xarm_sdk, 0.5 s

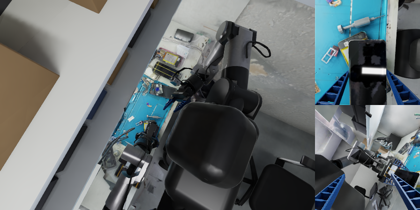R 166 -120 195, 30 94 17, 50 0 -87, 98. L 205 52 34, 2 -34 -94, -100 -7 0, 76. Camera 180 -3 940, 7 -14 -99, -89 -45 0
right.set_servo_cartesian([166.5, -120.1, 194.8, -78.7, -27.8, -22.8])
right.set_gripper_position(824)
left.set_servo_cartesian([204.7, 52.4, 34.1, 179.9, -20.1, -85.8])
left.set_gripper_position(640)

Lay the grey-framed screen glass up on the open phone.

right.set_servo_cartesian([166.5, -119.9, 194.9, -78.7, -27.8, -22.8])
right.set_gripper_position(821)
left.set_servo_cartesian([204.0, 51.4, 26.9, 179.9, -20.2, -86.0])
left.set_gripper_position(552)
